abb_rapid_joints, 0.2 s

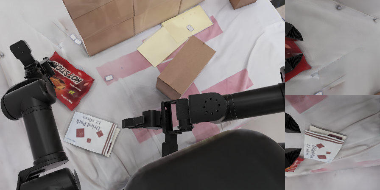R joints -24 -45 81 -107 61 4 18, 271 29 89, 30 71 -64, 25 59 77, 29. L joints -32 4 -8 -59 16 45 12, 633 229 72, 64 5 -77, 7 -100 0, 25. Camera 152 29 976, 21 -10 -97, -44 -90 0
T_ROB_R: MoveAbsJ [-23.9,-45.1,80.6,-107.2,60.7,4.3,18.0], vmax, fine, tool0;
T_ROB_R: g_MoveTo 29.4;
T_ROB_L: MoveAbsJ [-32.0,4.5,-7.8,-59.3,15.9,45.5,12.3], vmax, fine, tool0;
T_ROB_L: g_MoveTo 24.7;

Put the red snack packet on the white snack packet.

T_ROB_R: g_MoveTo 29.7;
T_ROB_L: MoveAbsJ [-32.5,4.4,-5.8,-58.3,10.0,47.3,5.4], vmax, fine, tool0;
T_ROB_L: g_MoveTo 23.9;
